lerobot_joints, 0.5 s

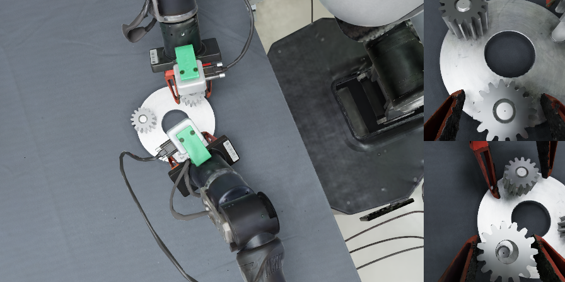R joints 0 135 -38 -55 -58 20, 243 -59 60, 12 62 -77, 98 -19 0, 42. L joints 1 142 -52 56 51 -18, 282 23 20, 15 -64 -76, -98 -22 -1, 61. Camera 294 153 823, -6 -16 -99, -93 38 0
{"right_j1.pos": 0.2, "right_j2.pos": 134.9, "right_j3.pos": -37.6, "right_j4.pos": -55.4, "right_j5.pos": -57.7, "right_j6.pos": 19.9, "right_grip.pos": 50, "left_j1.pos": 1.5, "left_j2.pos": 142.2, "left_j3.pos": -51.7, "left_j4.pos": 56.3, "left_j5.pos": 51.1, "left_j6.pos": -18.2, "left_grip.pos": 74}

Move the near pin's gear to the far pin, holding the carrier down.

{"right_j1.pos": 0.8, "right_j2.pos": 132.9, "right_j3.pos": -37.6, "right_j4.pos": -53.9, "right_j5.pos": -56.0, "right_j6.pos": 18.8, "right_grip.pos": 30, "left_j1.pos": -0.4, "left_j2.pos": 142.3, "left_j3.pos": -49.3, "left_j4.pos": 54.9, "left_j5.pos": 54.2, "left_j6.pos": -20.2, "left_grip.pos": 75}
